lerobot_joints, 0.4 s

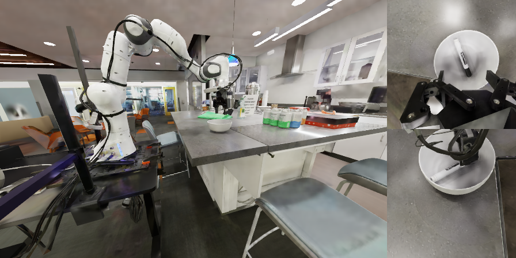R joints -1 21 -3 -103 0 124 -14, 641 -41 118, 0 -1 -100, -16 99 -1, 88. Camera 248 -709 229, 27 93 -27, 96 -29 -4
{"j1.pos": -0.6, "j2.pos": 20.6, "j3.pos": -3.0, "j4.pos": -102.9, "j5.pos": 0.1, "j6.pos": 123.6, "j7.pos": -14.0, "grip.pos": 100}

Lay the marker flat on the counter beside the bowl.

{"j1.pos": -0.9, "j2.pos": 22.2, "j3.pos": -2.7, "j4.pos": -101.0, "j5.pos": 1.2, "j6.pos": 123.3, "j7.pos": -15.4, "grip.pos": 100}
